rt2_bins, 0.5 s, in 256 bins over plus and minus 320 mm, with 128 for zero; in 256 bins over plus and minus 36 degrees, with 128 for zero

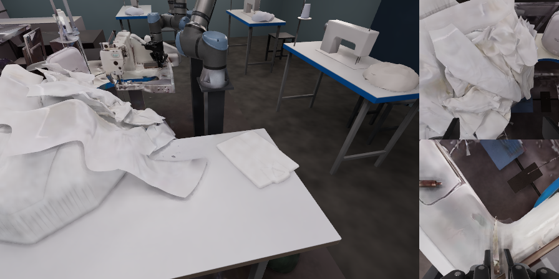R 267 -222 64, 0 -1 -100, 82 -57 0, 18. L 376 361 557, 47 -2 -88, -1 -100 2, 88. Camera 251 1348 616, -17 -77 -62, -98 21 0

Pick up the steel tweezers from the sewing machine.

0 128 128 127 128 128 128 201 128 128 128 128 128 128 0
